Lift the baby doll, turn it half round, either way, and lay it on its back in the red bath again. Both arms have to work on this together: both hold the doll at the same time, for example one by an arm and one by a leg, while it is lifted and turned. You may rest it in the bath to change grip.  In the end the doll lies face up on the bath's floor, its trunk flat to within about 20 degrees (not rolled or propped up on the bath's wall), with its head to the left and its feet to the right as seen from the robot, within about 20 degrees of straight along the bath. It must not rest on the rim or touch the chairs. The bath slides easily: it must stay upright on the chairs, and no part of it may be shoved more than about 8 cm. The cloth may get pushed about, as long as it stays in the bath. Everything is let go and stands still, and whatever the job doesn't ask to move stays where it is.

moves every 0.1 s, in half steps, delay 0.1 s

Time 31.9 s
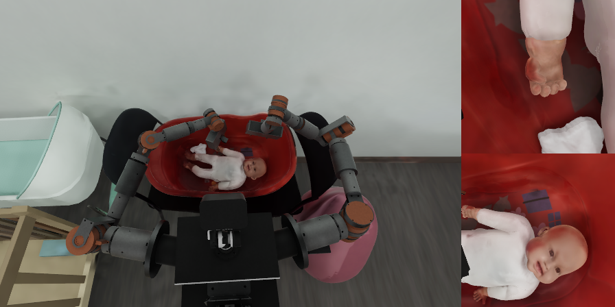C561 R531740406494591540597514481072e599716388 L486793427513599503459508409072e419703377

R416512454503528506500e405490486
R421510452506528505500e410490482
R426508452506526505500e414488479
R430508452508524506500e422490477
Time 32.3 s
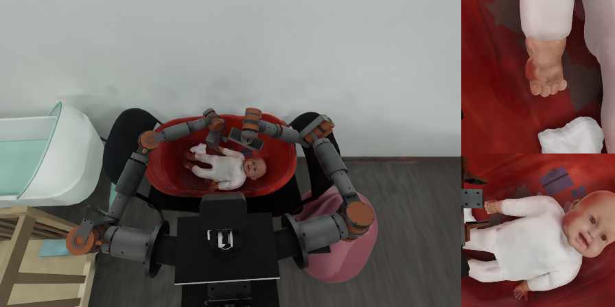C561 R513742396499590543589520460072e579714385 L486793427513599503459508409072e419703377

R437506456510522507500e427490475
R445504458510520507500e436490475
R453504460509518505500e443490475
R460504465509514505500e450490476
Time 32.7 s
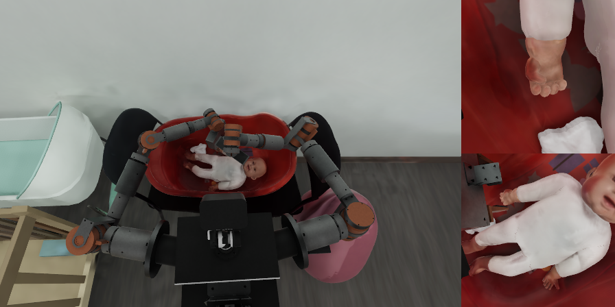C561 R501744387502587549579528446072e564712380 L486793427513599503459508409072e419703377

R467502469508512506500e459494479
R475500475507510504500e468494483
R482500484505506503500e477494488
R489500490e488498493
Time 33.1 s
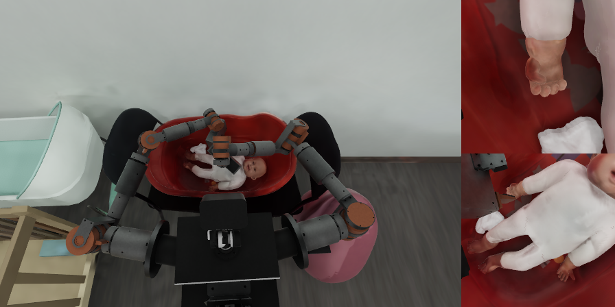C561 R494744381504585553573534441072e556710376 L486793427513599503459508409072e419703377

R496500495e495500497
hold
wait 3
R487512502497506505500e496510498
R457546509490518519500e489540490
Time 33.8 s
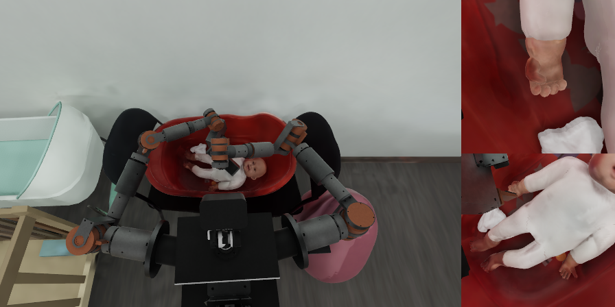C561 R493745381504584553572535440072e554712374 L486793427513599503459508409072e419703377

R424588516481532533500e483572480
R407624519475544539500e477596466
R408650520474552536500e475606453
R425666515474554532500e479604446
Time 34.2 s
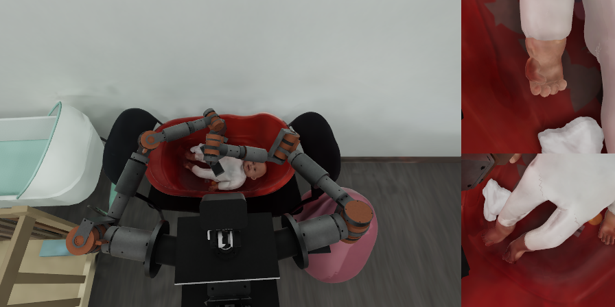C561 R476765386495591542541540418072e551726369 L486793427513599503459508409072e419703377

R445662505478550525500e484594444
R466636496483538516500e488572451
R484586492489522508500e493542469
R497534494496508503500e499516488
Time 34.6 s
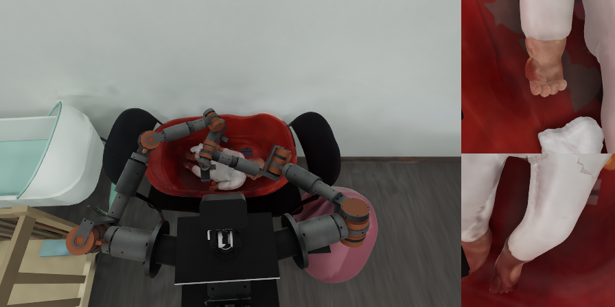C561 R466796388491595531505532405072e548743360 L486793427513599503459508409072e419703377

R499506497
hold
hold
hold
R496506500 L500510496500500500478
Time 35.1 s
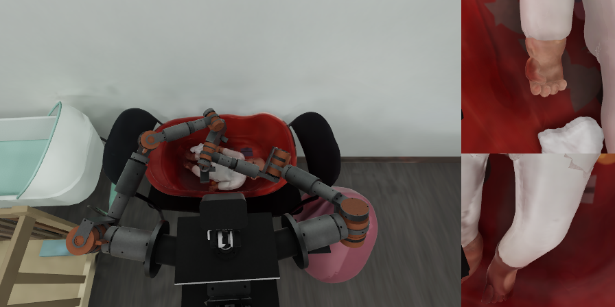C561 R465798387491595531503531405072e548745358 L486793427513599503459508409072e419703377

R491514500500498500500 L500520491500502500478
R491518500 L501524494498502499493
R492520503499498502500e494520481 L502524496
R495522504e495524479 L502526496e514502494
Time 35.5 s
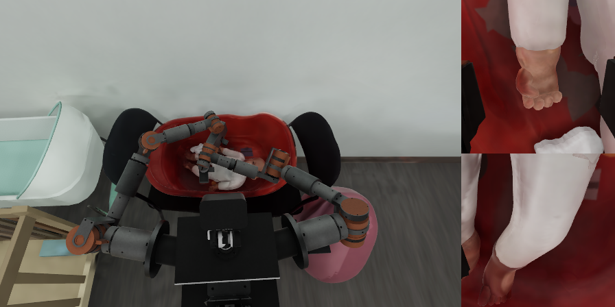C561 R463800388490595531504532405072e547746357 L487797425513599502458508410051e419705377

R498524504 L503526499e517502493
R498518504 L499520502
R498516504 L502516501
R497518505 L503518499
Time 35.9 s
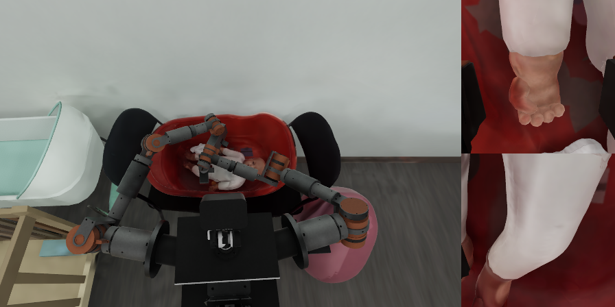C561 R463805389489595531504531405072e546749354 L487802425513599502458508410051e421706376

R498516504e494510486 L503516499
R501514503e493512483 L502516501
R499514502 L502514501
R498512504 L501514498
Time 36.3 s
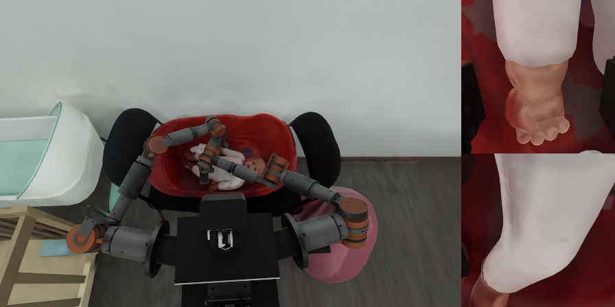C561 R462808390489595531504531405072e546750352 L488805425513599502458508410051e422709376

R499508502 L500508500
R499506502 L500508500
R499508502 L503508499
R499508502 L503508499
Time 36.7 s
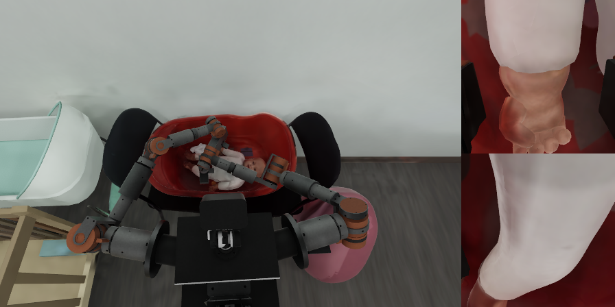C561 R462810391489595531504531405072e546751352 L488808425513599502458507410051e423711375

R499508502 L500508500
R500506500e495506488 L500506500
R500504500e495506488 L500506500
R498506499 L500506500
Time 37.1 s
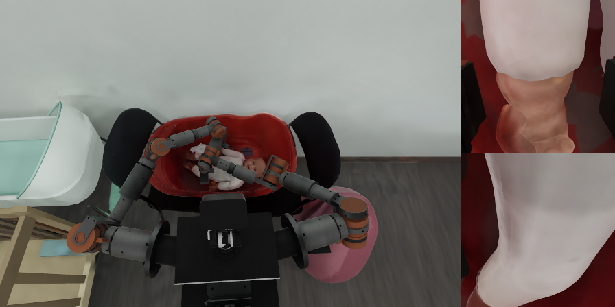C561 R462812391490595531504531405072e545752351 L488809425513599502458508410051e423712375

R499506502 L501506498
R499506502 L500506500
R499504502 L502504501
R500504500 L502504501
